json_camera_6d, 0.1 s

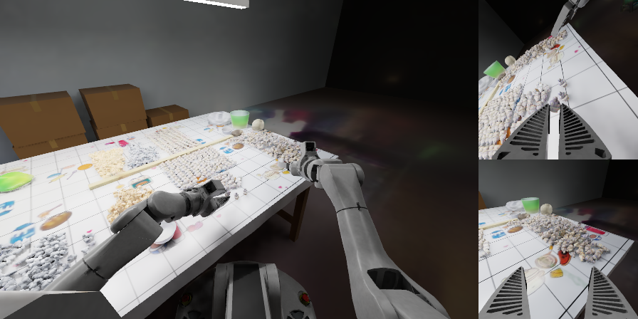R 244 22 879, -2 -5 100, 100 1 2, 119. L -56 140 759, 43 6 90, 53 79 -30, 18. Base. Camera 558, 0 -86 -51
{"right": {"position": [0.244, 0.022, 0.879], "rotation": [0.015, -0.999, -0.047, 1.000, 0.014, 0.020], "gripper": 0.119}, "left": {"position": [-0.056, 0.140, 0.759], "rotation": [0.733, -0.608, -0.306, 0.531, 0.792, -0.302], "gripper": 0.018}, "base": [0.000, 0.000, 0.000]}

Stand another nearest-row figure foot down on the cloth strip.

{"right": {"position": [0.245, 0.022, 0.879], "rotation": [0.015, -0.999, -0.046, 1.000, 0.014, 0.020], "gripper": 0.119}, "left": {"position": [-0.052, 0.153, 0.759], "rotation": [0.474, -0.856, -0.205, 0.774, 0.516, -0.366], "gripper": 0.014}, "base": [0.000, 0.000, 0.001]}
